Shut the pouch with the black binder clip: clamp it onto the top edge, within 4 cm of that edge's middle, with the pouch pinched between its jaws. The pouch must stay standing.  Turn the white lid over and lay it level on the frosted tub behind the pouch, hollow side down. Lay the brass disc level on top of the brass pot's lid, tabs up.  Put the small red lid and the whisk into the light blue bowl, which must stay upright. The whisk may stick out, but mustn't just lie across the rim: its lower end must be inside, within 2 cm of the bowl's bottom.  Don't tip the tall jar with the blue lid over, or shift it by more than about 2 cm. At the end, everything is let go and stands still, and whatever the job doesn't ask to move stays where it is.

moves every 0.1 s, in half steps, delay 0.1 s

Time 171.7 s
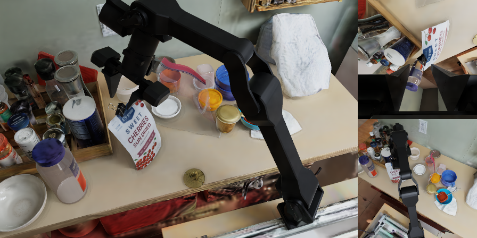C551 R465627367458589484580528447045

R509488491521482510500
R507494496514488506500
R508496498509492504500
R509498495509492504500
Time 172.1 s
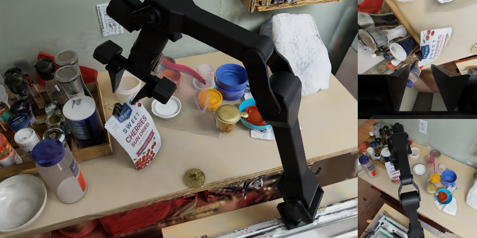C551 R467623366454588490583539460045

R507498496509492504500
R505496497509492504500
R507498496508492503500
R509498495508492503500
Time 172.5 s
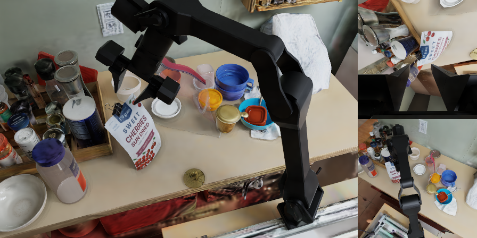C551 R469623366451587493584545468045

R508498498509492504500
R507498496509492504500
R507498496509492504500
R507498496509494504500
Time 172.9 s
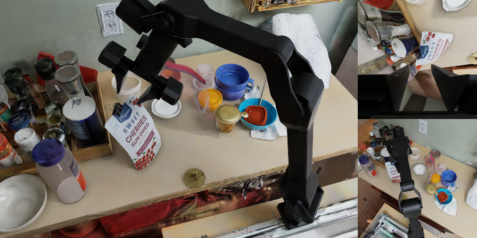C551 R470622365449586495584548475045

R505500497506496504500
hold
hold
hold
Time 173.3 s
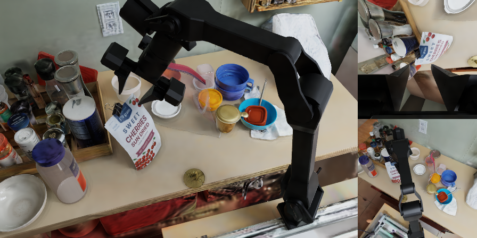C551 R471622365448585497584551479045

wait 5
R503504496501496497500
R512518487505488493500
R527540473513476486500
R542562459521466480500
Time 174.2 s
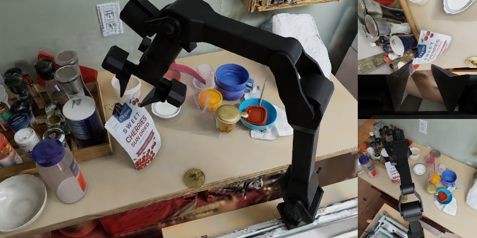C551 R473624363451587496586548485045

R557574449525456474500
R569580442526448471500
R580586441525442469500
R588586444525440469500
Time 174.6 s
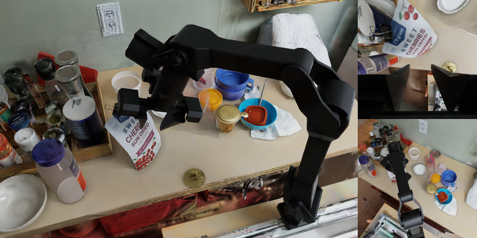C551 R487641351470595498592529527045

R593582448523440470500
R590574456519444472500
R581562465514452475500
R563546474511462481500
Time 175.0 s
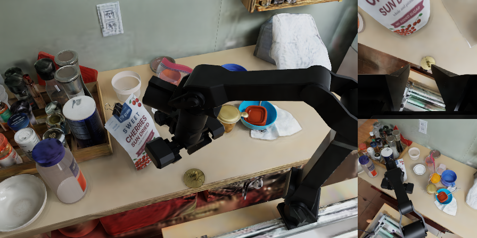C551 R503654342487599503579509560045

R537526485507478487500
R515510495503492496500
hold
hold
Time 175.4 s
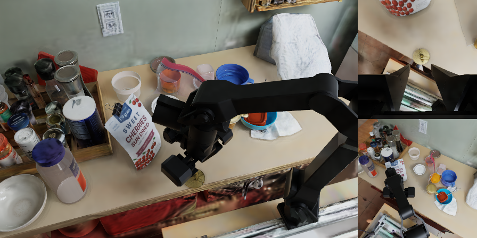C551 R510659339493600505571501571045

hold
hold
R497520504500490500500
R495560507500472500500
R498592510500458500500
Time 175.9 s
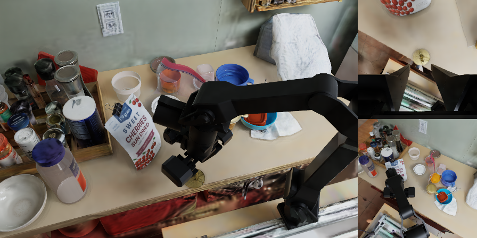C551 R510662340493600505567501574045

R503580505500464500500
R502540504500482500500
R498508501
hold
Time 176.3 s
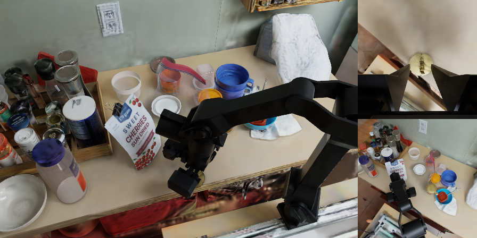C551 R510674341492600503552501586045

hold
hold
R500500500500502500495
R500502500500500500495
R500502500500500500490
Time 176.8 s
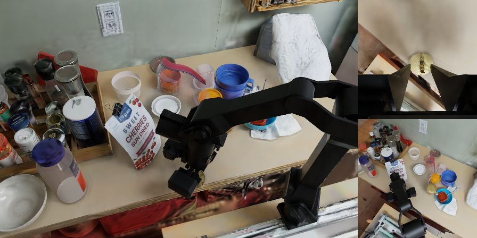C551 R510674341492600503552501585040

R500500500500500500490
R502500499500500500490
R502500499500500500490
R500500500500500500490
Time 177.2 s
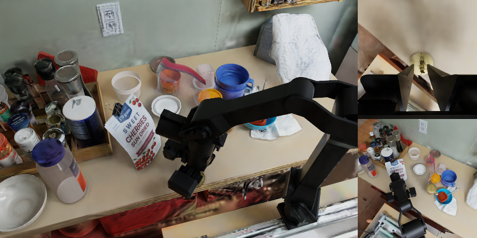C551 R510674341492600503552501585014

R500500500500500500493
R500500500500500500492
R500500500500500500495
hold
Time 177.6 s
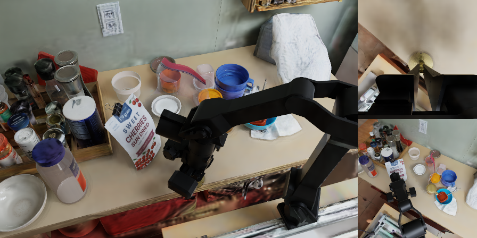C551 R510674341492600503552502585005

hold
hold
R500500500500500500505
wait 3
R500470500
R500440500
R514428531501504502500
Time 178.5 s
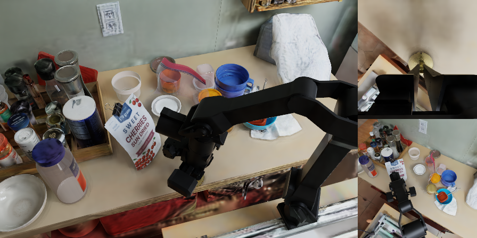C551 R510670341492600503552502585005

R533434560502508499500
R524462546
R507486514
hold
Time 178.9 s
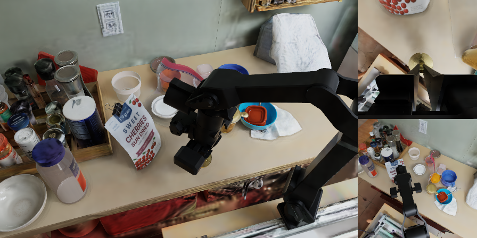C551 R514660348493600504555501584005

hold
hold
R501494511500504500500
R508486538498518501500
R521474572498538501500
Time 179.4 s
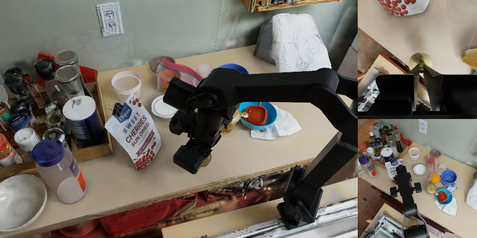C551 R514659351493600504558501581005

R537466600500552500500
R554460614500560500500
R567460614500560500500
R574464601500556500500
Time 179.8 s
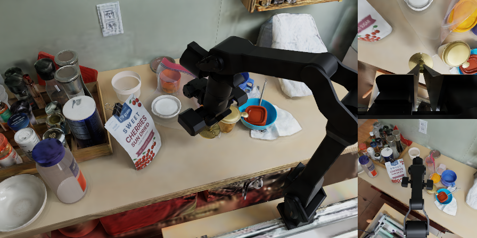C551 R524652373494600506585502552005

R568472575500544500500
R546482546500528500500
R519492520500512500500
R502498504
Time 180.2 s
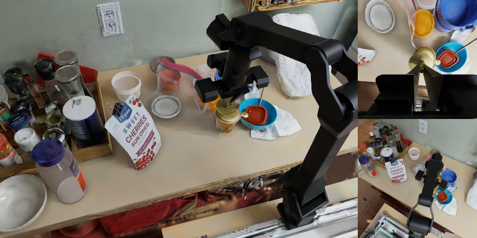C551 R534648384496600507595502532005

hold
hold
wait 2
R505518506
R517552516
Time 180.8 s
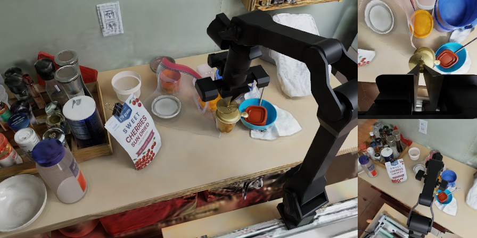C551 R534648384496600507595502532005

R522564516
R513538507
R503508501
hold
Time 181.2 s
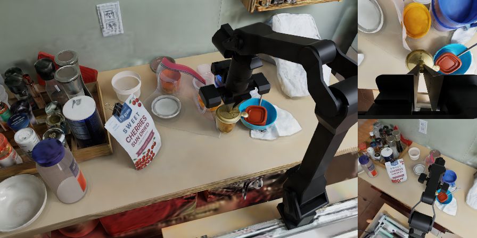C551 R537656386496600508595501532005

hold
hold
R499500498500500500540
R500500500500500500540
R499500498499500498540
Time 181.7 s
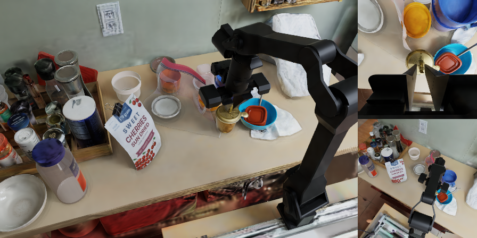C551 R537656386496600507595501533037

R500500500500500500540
R500500500500500500533
R502502499500500500519
hold
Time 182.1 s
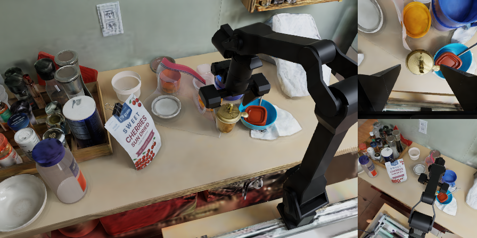C551 R537657386496600507595501532087

hold
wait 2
R498470501
R500440500
R479426495504516498500
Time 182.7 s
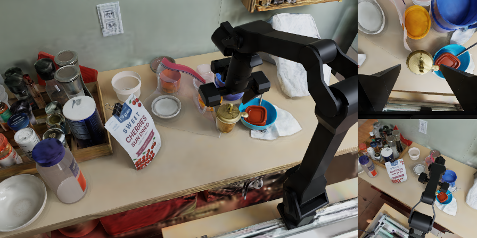C551 R537651386496600507595501532086

R459430490505530497500
R443440484509538495500
R435448479506538495500
R460472487504522495500
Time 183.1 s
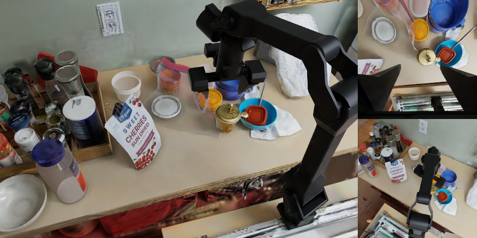C551 R526639383501599513599497511086

R487490496502508499500
hold
hold
R492504506500504500500
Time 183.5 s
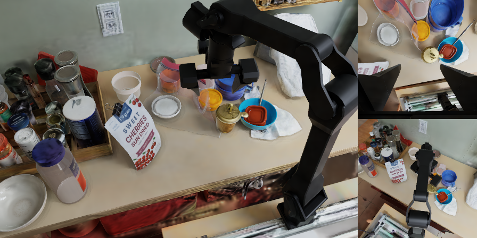C551 R525637383502599513600497507086

R465516524502512499500
R430530543506520499500
R400548551509526500500
R382562551512530501500
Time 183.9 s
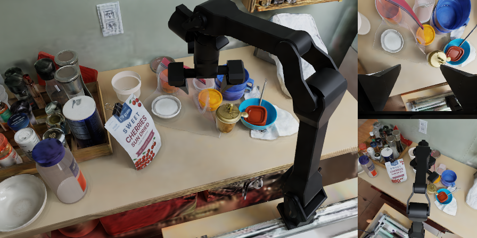C551 R515642388504599516600496497086

R377574545513532503500
R384576532513528503500
R407568520511522503500
R442544509506514504500
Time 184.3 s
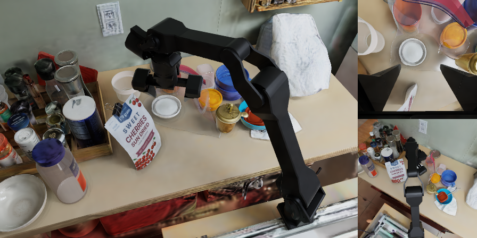C551 R492657396507597523597498477086

R478518505501506502500
R496504500
hold
hold
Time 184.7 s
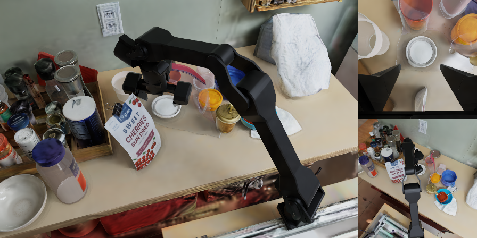C551 R487661397507597524596499473086

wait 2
R500512500502504499500
R501524502502506499500
R499528503500506500500
R498526501500506500500
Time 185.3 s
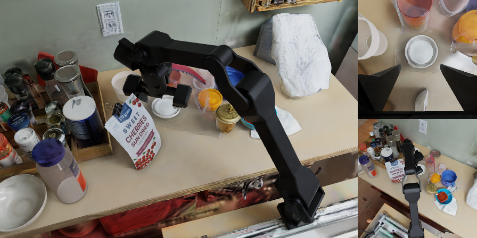C551 R487663397508597525596499471086

R500522500
R502520499500504500500
R500518500500504500500
R500518500500506500500
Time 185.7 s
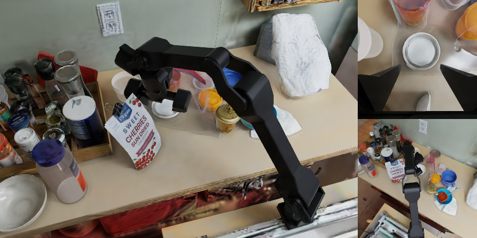C551 R487668397509597524595500468086

R500516500
R500514500
R500512500500502500500
R500514500
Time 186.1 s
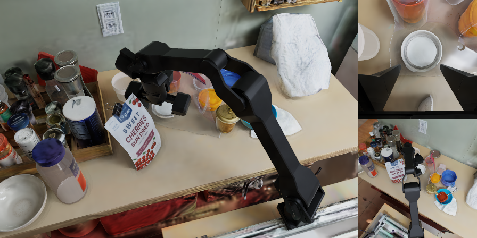C551 R487671397509597524594500466086

R500512500500502500500
R500510500
R500508500500504500500
R500506500
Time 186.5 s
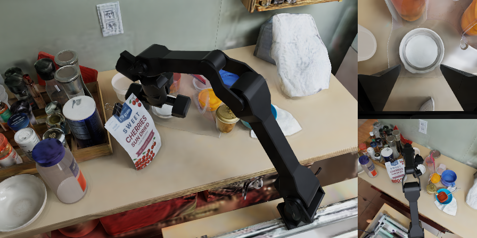C551 R487673397510597524593500464086

R503504505
R504502507
R505502509
R502504508
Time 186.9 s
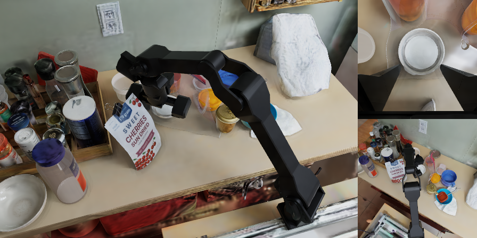C551 R488673397510597524593500463086

R502502508
R503502510
R504502507
R502502504
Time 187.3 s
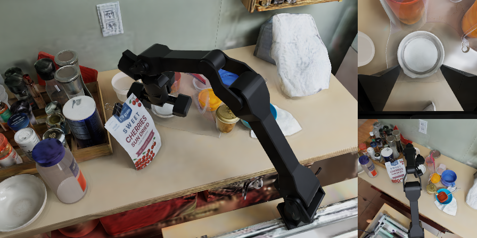C551 R488674399510597524593500463086

hold
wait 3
R500502500500500500495
R501502502500500500495
R500500500500500500493
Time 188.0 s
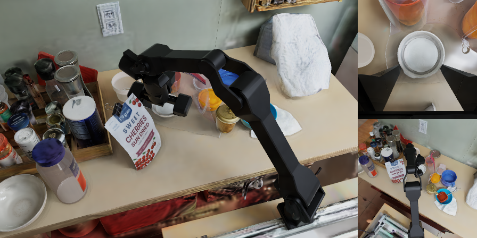C551 R488674400510597524593500463084

R499500498500498500493
R500500500500500500495
R500502500500500500506
hold
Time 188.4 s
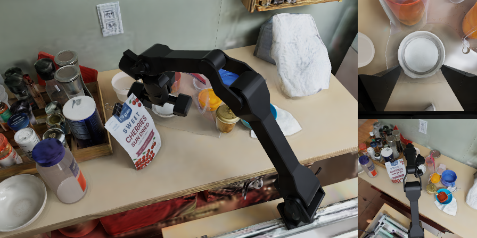C551 R488674400510597524593500463083

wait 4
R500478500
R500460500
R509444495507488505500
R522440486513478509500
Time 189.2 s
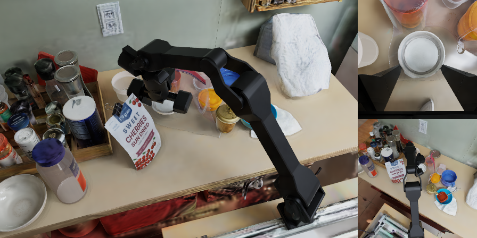C551 R489669399509597524593500464083

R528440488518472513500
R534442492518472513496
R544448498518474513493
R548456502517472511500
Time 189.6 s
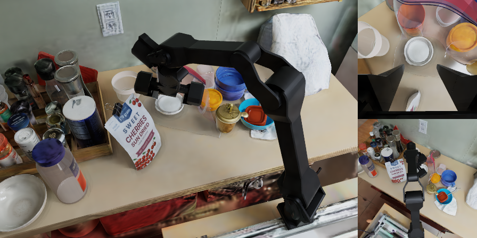C551 R496656397494593537598512485069

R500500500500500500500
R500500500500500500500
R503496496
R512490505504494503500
